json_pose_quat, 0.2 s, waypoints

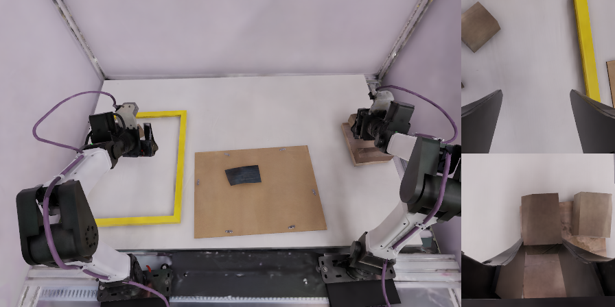R 435 -432 67, 82 0 -57, -1 -100 -1, 38. L 407 300 94, 69 -24 -68, -20 -97 14, 82. Camera -98 30 856, 51 -1 -86, -7 -100 -3
{"right": {"position": [0.435, -0.432, 0.067], "rotation": [0.004, -0.887, 0.008, -0.462], "gripper": 0.038}, "left": {"position": [0.407, 0.300, 0.094], "rotation": [0.102, 0.915, -0.064, 0.386], "gripper": 0.082}}

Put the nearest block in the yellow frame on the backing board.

{"right": {"position": [0.447, -0.430, 0.092], "rotation": [0.013, -0.866, -0.013, -0.499], "gripper": 0.000}, "left": {"position": [0.425, 0.376, 0.097], "rotation": [0.019, 0.934, 0.056, 0.352]}}
